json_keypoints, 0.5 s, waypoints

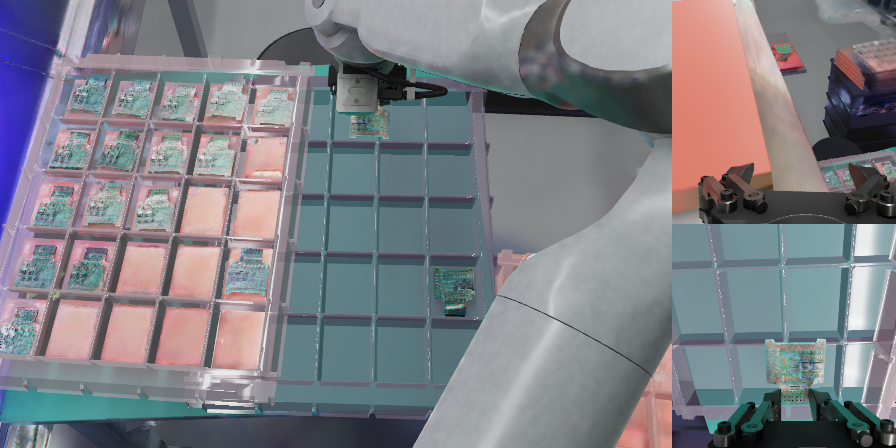R 634 -214 99, 37 -6 -93, 7 100 -3, 27. L 416 321 545, 77 -25 -59, -29 -96 2, 89. Camera 7 -195 902, 48 3 -87, 0 -100 -3
{"right": {"points": [589.8, -206.8, 210.6, 632.8, -237.2, 100.2, 635.9, -190.1, 98.5]}, "left": {"points": [323.9, 350.4, 615.0, 400.5, 268.7, 545.4, 432.4, 373.3, 543.6]}}

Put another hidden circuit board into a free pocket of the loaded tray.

{"right": {"points": [568.8, -68.1, 200.1, 604.7, -89.7, 86.2, 607.8, -53.5, 86.1]}}
